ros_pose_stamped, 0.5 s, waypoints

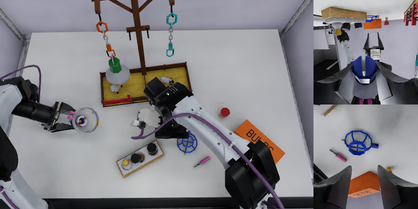R 294 -106 104, -3 -2 -100, 100 -6 -3, 50. L 314 236 126, -13 -81 -58, 98 -18 4, 36. Camera 68 -35 899, 37 2 -93, 0 -100 -2
right_pose: {position: {x: 0.2937, y: -0.1057, z: 0.1044}, orientation: {x: -0.728, y: -0.685, z: 0.017, w: 0.002}}
right_gripper: {position: 0.0496}
left_pose: {position: {x: 0.3143, y: 0.2355, z: 0.1263}, orientation: {x: 0.689, y: 0.559, z: -0.342, w: 0.309}}
left_gripper: {position: 0.0360}

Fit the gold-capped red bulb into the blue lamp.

right_pose: {position: {x: 0.3769, y: -0.2612, z: 0.0963}, orientation: {x: -0.920, y: -0.391, z: 0.005, w: -0.002}}
right_gripper: {position: 0.0520}
left_gripper: {position: 0.0000}
